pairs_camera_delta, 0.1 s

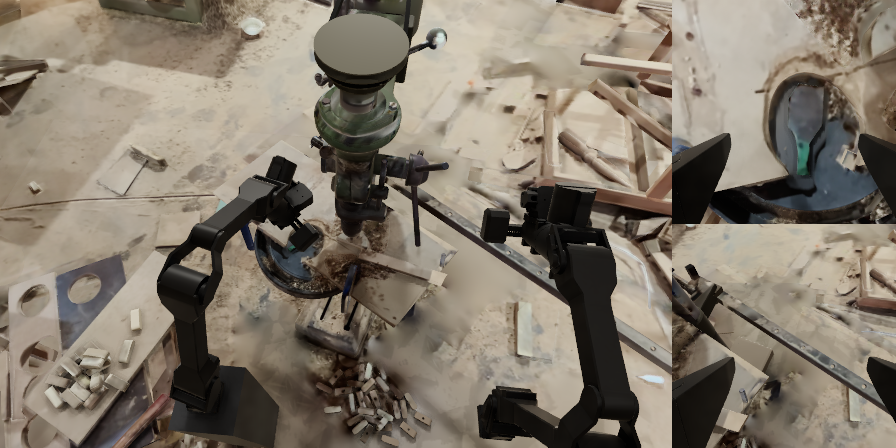R 369 -12 828, 5 -29 95, 100 7 -3, 86. L -101 2 1057, 26 26 93, 64 68 -37, 86. Camera 979, 1 -51 -86

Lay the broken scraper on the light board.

R: rotation rx=+0.1 ry=+0.0 rz=+0.0 | L: position x=+16 y=+18 z=+21 rotation rx=-2.2 ry=+1.9 rz=+4.8
